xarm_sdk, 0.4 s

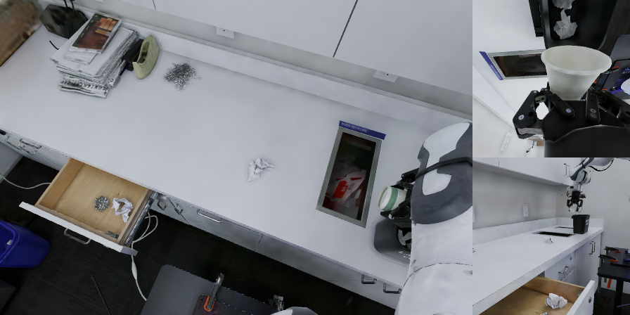R 524 -267 211, 4 28 -96, -99 12 0, 69. Camera 220 33 867, 41 15 -90, 33 -95 -1
arm.set_servo_cartesian([523.8, -267.1, 210.8, -179.8, 16.3, -96.8])
arm.set_gripper_position(667)

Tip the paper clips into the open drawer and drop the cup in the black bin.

arm.set_servo_cartesian([516.5, -326.8, 206.1, -179.9, 21.1, -94.1])
arm.set_gripper_position(664)
